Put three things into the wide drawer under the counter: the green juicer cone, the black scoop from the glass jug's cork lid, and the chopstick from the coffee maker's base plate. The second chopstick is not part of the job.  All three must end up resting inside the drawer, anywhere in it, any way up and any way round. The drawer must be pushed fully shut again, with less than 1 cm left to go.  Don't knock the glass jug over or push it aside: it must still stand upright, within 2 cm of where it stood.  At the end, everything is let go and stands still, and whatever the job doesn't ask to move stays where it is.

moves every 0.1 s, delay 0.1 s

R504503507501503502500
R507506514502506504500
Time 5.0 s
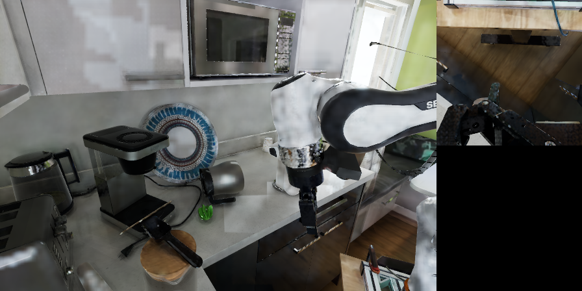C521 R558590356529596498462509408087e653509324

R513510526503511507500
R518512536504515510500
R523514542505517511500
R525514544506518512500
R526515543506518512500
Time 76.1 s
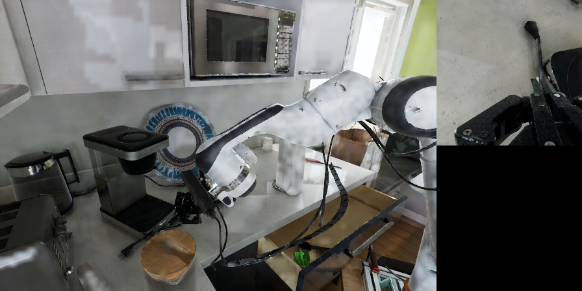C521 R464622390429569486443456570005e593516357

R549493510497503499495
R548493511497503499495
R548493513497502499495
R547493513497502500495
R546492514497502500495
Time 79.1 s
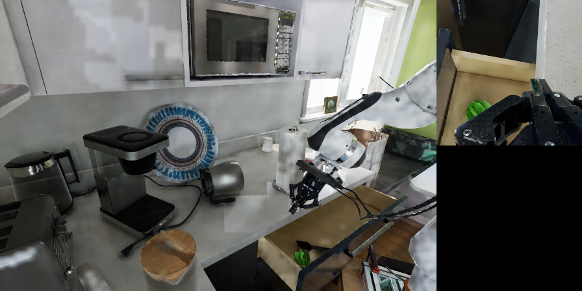C521 R571629414444579474439482577005e629504339

R543494526
R544495528500501499495
R545496530500500498495
R545498531499500498495
R545501532499500498495
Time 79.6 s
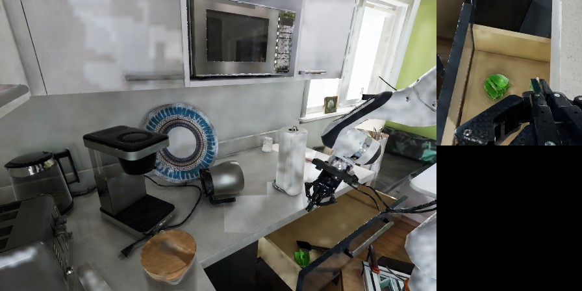C521 R588629418446579473439485578005e631504340

R546503533499500497495
R546504533499500497495
R547505533499500497495
R548505533499500497495
R549506533499500497495
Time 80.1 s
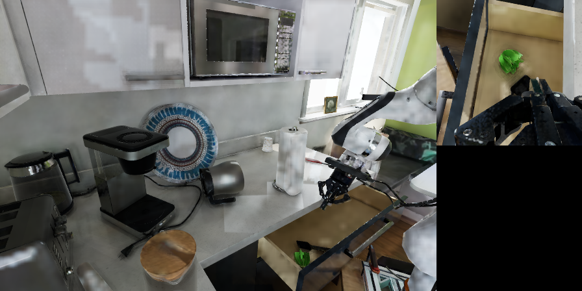C521 R604631423448580471438488578005e632505347

R548512532499499497495
R547517532499499497495
R542519530499499497495
R531529528
R521538526
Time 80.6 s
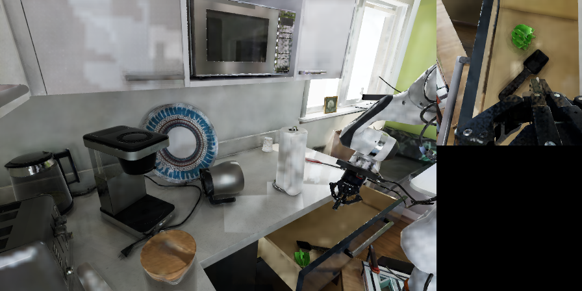C521 R618636427449580469438491578005e632507357

R513532524
R509538524
R506542526503502499495
R504534526504502499495
R504538525504502498495
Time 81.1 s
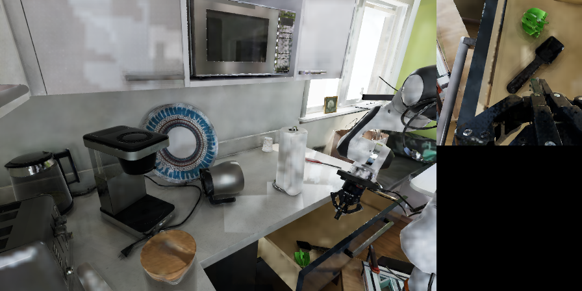C521 R621649427450580465436494577005e630511368

R503542526504502498495
R503536526504502498495
R503541527504502498495
R503542528504502498495
R503538528504502499495
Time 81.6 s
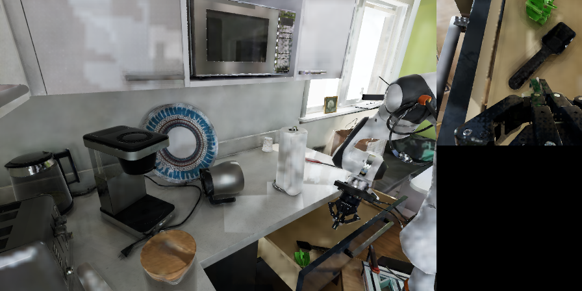C521 R620662427451580466436494577005e629516378

R504537526504502499495
R505534526504502498495
R506530526504502498495
R505526525504502498495
R505523525505502498495
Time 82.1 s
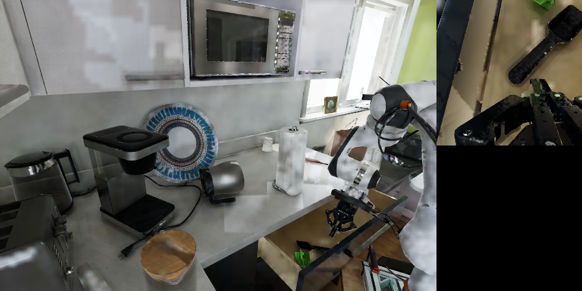C521 R620672428451580465436494577005e627521386

R505520525505502498495
R506518524505502499495
R506516524504503499495
R506515521504503498495
R506515519505503498495
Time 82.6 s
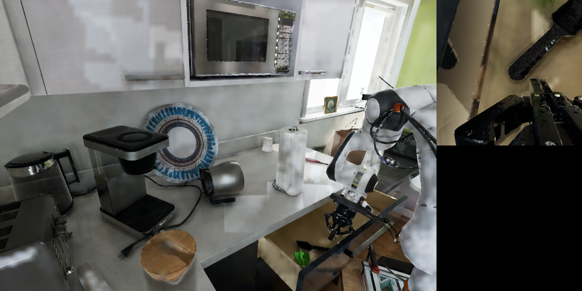C521 R620676428450579465436494577005e627524389

R505513519505502498495
R504510519505502498495
R505508519505502498495
R505507520505502498495
R505507520505503498495
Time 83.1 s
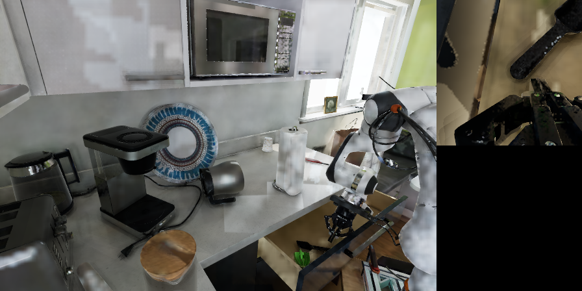C521 R620677427451579465436494576005e627525390

R505507520504503498495
R504506517503502499495
R503505513
R502504508
R501502503
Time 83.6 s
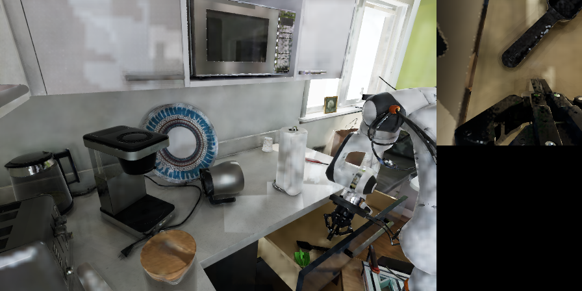C521 R621679432451581469438492578005e627526391

hold
hold
hold
R499498499
R499498499
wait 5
R500498499500500500514
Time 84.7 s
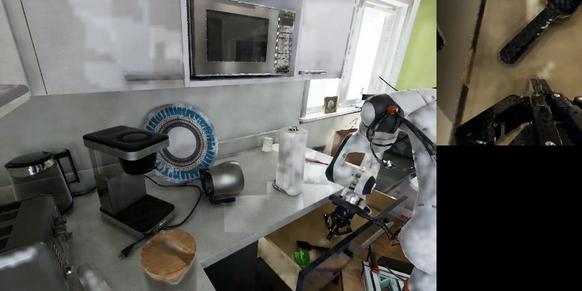C521 R621680433451581469438492578005e627527392

R500498499500500500511
R500498499500500500510
hold
hold
hold
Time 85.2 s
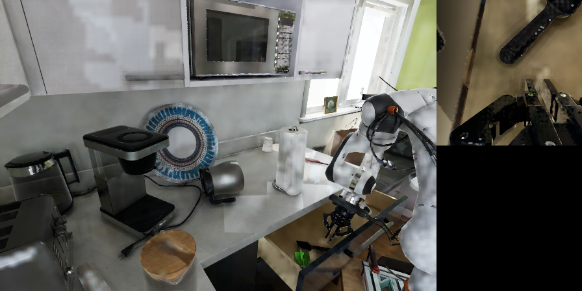C521 R621679433451581469438492578015e627526392

hold
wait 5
R504492499
R507484498
R510475499
R511467499
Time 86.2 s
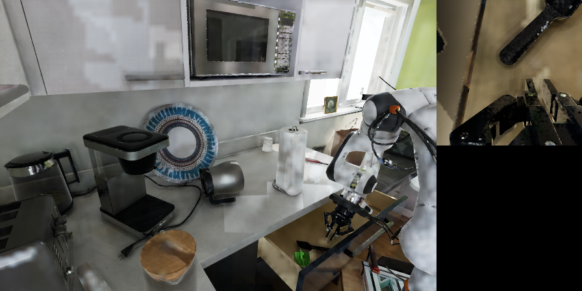C521 R622677433450582470438491578015e627524390

R511463499
R509461498
R507461497
R506462496
R504462497498500498494
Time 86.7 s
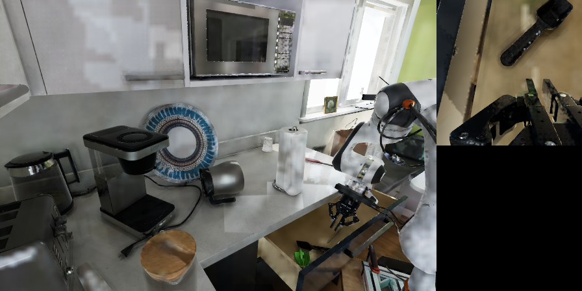C521 R625664434450581471438489578015e629518382

R502463497498500498494
R502461499498499498492
R503460501499498499500
R512465497504493501495
R520470493509489503500
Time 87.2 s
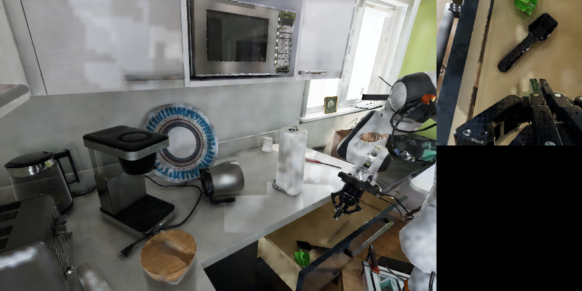C521 R626650435450582472437487576006e631513372

R526479488514484504500
R530486484516482505500
R531490483517480506500
R531492484518480505500
R531494485519480504490
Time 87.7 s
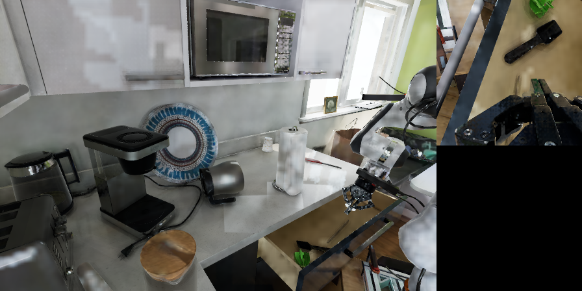C521 R635643432448582478425468558004e634509363

R531495486520480504496
R532496487520479503497
R532498487520479502500
R533499487521479502500
R532500488521480501500
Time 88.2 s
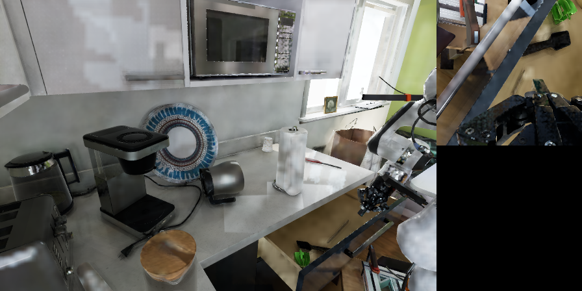C521 R646642427446583487417451527000e637507357

R533502488521480501500
R532503488520480501500
R532506489520479500500
R532508491521480500500
R531511493521480500500
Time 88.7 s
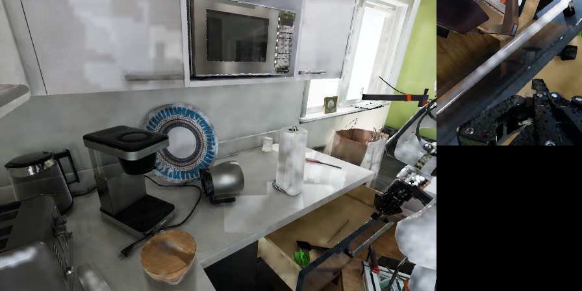C521 R656643422445583495417445492000e640507354

R531514494521480500500
R531518496521481500500
R531522497521481499500
R532525497521481499500
R533526497520481498500
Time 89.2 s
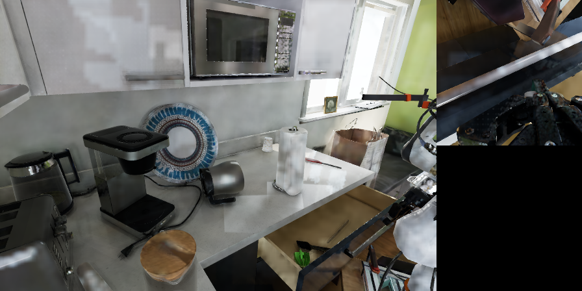C521 R665646418443582504424450458000e642508356

R532535500517484498500
R532543505515486497500
R528540508510490497500
R522538508505493497500
R516535508501495497500
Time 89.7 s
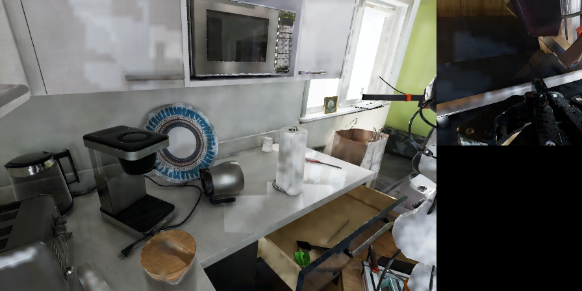C521 R672657416442581511432460439000e645511365

R510531513500497498500
R507529516
R503523521
R500519523
R495515532
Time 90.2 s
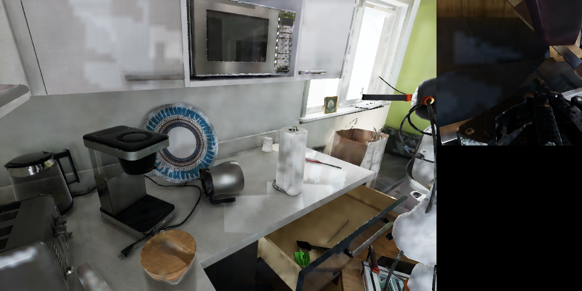C521 R670664420442581510433460437000e646515374

R490512540501499497500
R492511537500499497500
R486508545
R482506551
R478505556
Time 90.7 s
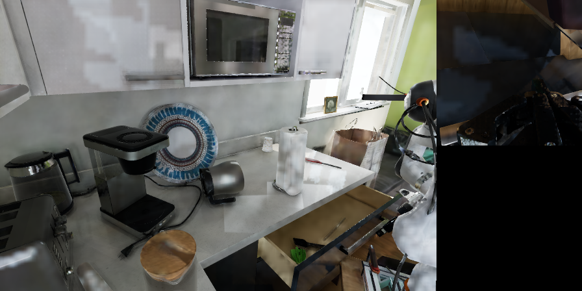C521 R666666428442581509434461436000e645517378

R476505560
R475505561
R476505560
R476505560
R477505559
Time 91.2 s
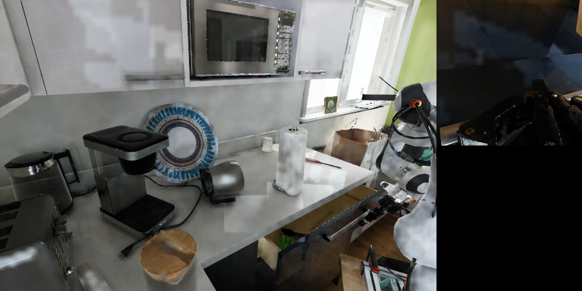C521 R656666444443581509434461436000e641520383

R478505557
R484505548
R487504543
R489504539
R490504536
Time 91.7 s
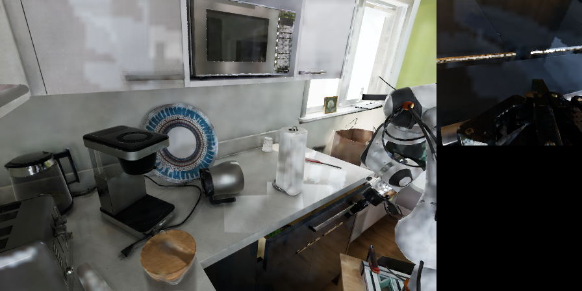C521 R649665455443581509434460436000e639522387

R493505530
R493505529
R494505528
R494504528
R493504528
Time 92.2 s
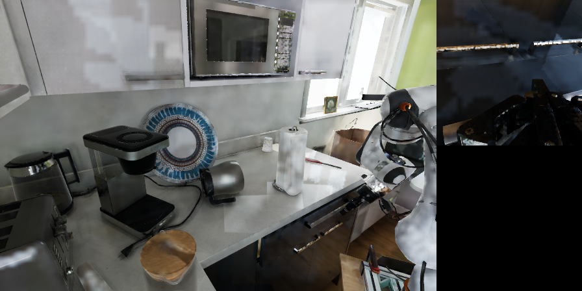C521 R646665459443581508434460436000e638523388

R494504526
R492502524
R491500522
R492500521
R492500520
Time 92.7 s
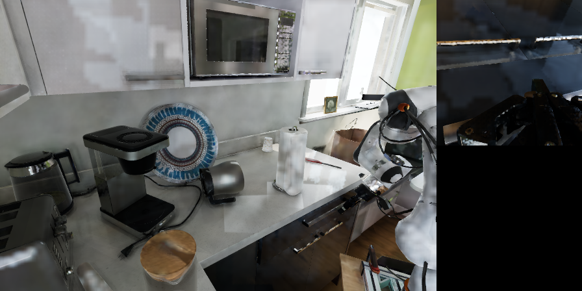C521 R645665461443582508434460436000e637524389

R493500519
R494501518
R494501518
R495501516
R496501513
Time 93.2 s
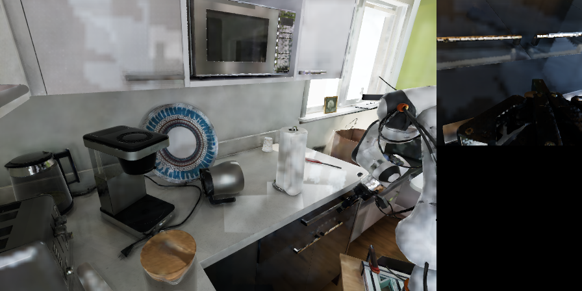C521 R644665464443582509433461436000e636524389

R499501509
R501500506
R501499505
R500499505
R500498505
R500498505
R500498505
R500498505
R500498505
R500498505
R500498505
R504495501501500500514
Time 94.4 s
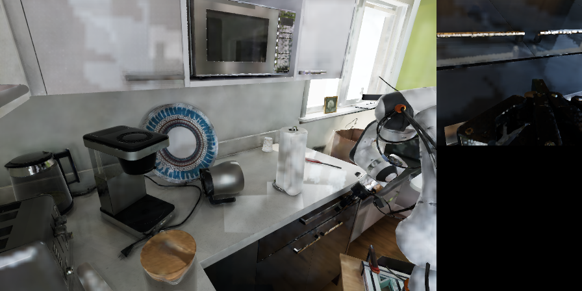C521 R643666465444582509433461437000e636525390

R508491496
R516483488501500500540
R523476479501500500532
R526471471500500500540
R526470463499499501540
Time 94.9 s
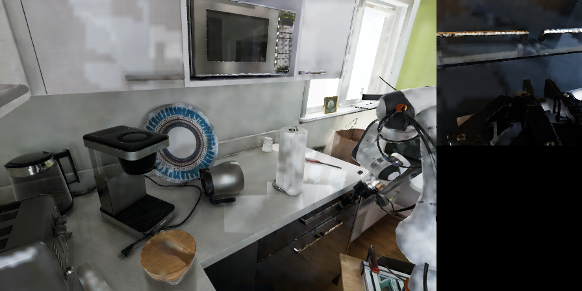C521 R648662466445583512431463437029e636523388

R520475459498498502540
R515483458497498502540
R509491461497497501540
R504497465496497501532
R502500468496496501523
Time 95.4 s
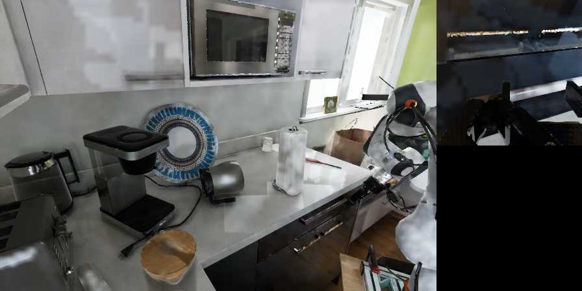C521 R653655463445582514431464438074e638519383

R502501470496496501513
R502501471496497501505
R502501471497497501500
R502500475497498501500
R502498483
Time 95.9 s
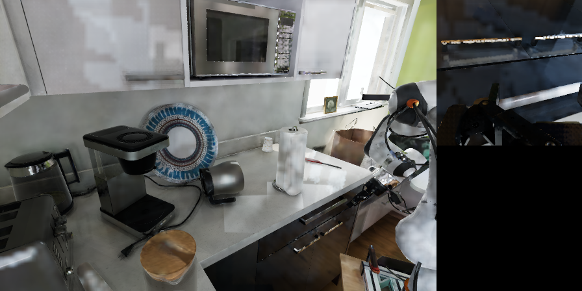C521 R654656457444582510432462437087e638519382

R501497492
R500498498
hold
R500502502
R500502502
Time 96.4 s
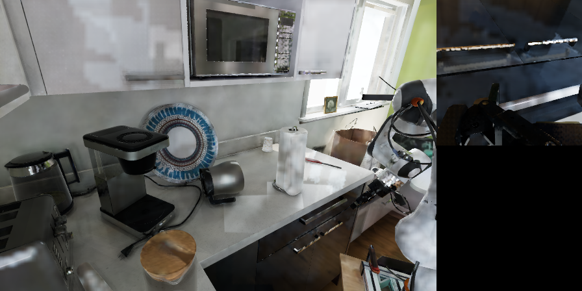C521 R654655455444582510433461437087e639517380

R500502502
R500502502
R500502502
R500502502
R500502502
R500502502
R500502502
R500502502
R500502502
R501502502
R501502502
R501501501
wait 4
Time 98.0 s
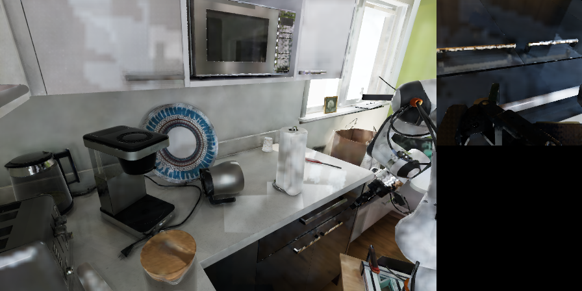C521 R654655455444582509433461437087e639518380

done
